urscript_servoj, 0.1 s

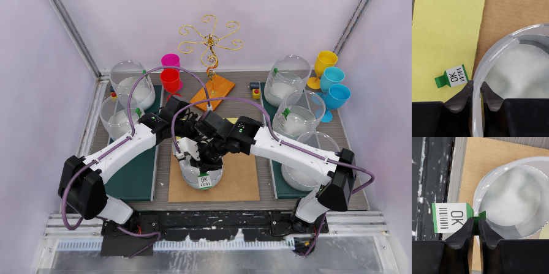R joints 60 91 86 -56 -24 -33, 137 37 205, -14 60 -79, 98 18 -3, 8. L joints -36 84 66 -32 23 38, 277 45 162, 23 -67 -71, -97 -19 -14, 7. Camera -169 8 955, 49 2 -87, -1 -100 -2
servoj([1.0446, 1.5828, 1.5046, -0.9820, -0.4227, -0.5801]) # right
rq_move(232) # right
servoj([-0.6288, 1.4700, 1.1547, -0.5630, 0.4083, 0.6606]) # left
rq_move(234) # left

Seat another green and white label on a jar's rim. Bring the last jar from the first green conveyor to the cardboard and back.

servoj([1.0473, 1.5889, 1.4831, -0.9786, -0.4100, -0.5757]) # right
rq_move(255) # right
rq_move(255) # left
